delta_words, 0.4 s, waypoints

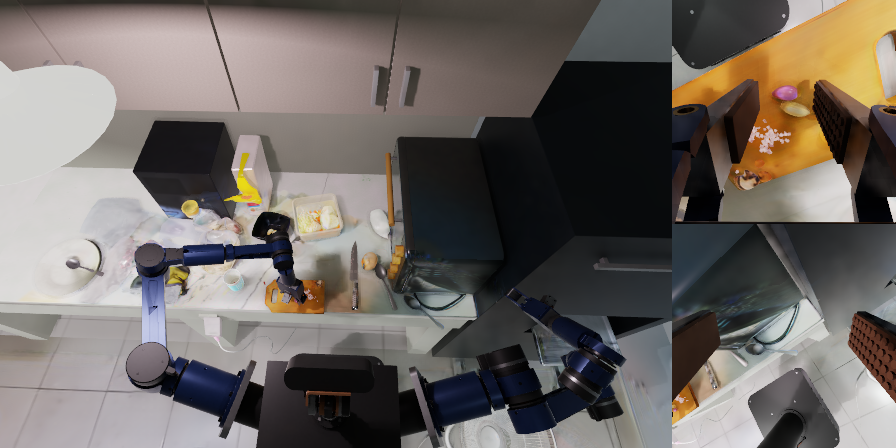R 496 942 316, 3 83 56, 77 34 -54, 75. L -167 1283 444, 0 100 0, -89 0 45, 36. Camera 1343, -1 86 52, 100 1 0

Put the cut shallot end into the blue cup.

L right 2 down 26 near 1 tipaway 0 open 1
